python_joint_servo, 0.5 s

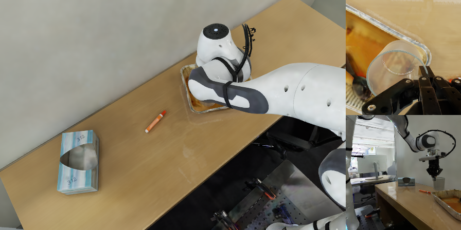R joints -10 13 0 -114 -4 128 -8, 590 -110 174, 1 -4 -100, 1 100 -4, 4. Camera 280 311 974, 35 -30 -89, -64 -77 1
arm.servo_j([-0.174, 0.235, 0.004, -1.994, -0.070, 2.240, -0.146])
arm.gripper.move(0.004)

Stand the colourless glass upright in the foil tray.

arm.servo_j([-0.208, 0.350, -0.008, -1.845, -0.061, 2.198, -0.215])
arm.gripper.move(0.000)
